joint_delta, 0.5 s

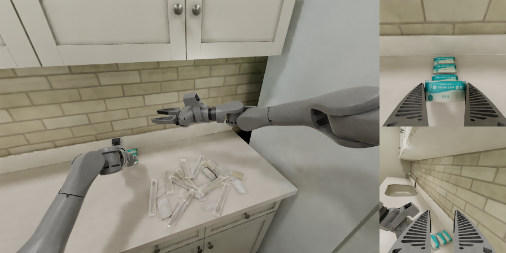R joints 42 -25 -123 -65 91 27 34, 675 174 342, 25 96 -16, 96 -22 18, 56. L joints 40 23 -1 -106 -58 60 49, 666 367 83, 71 23 -67, 32 -95 0, 94. Base. Camera 52 22 651, 86 1 -50, 1 -100 -1

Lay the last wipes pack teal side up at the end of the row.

R596539367417699240321502 L500500500500500500500494 B500500500
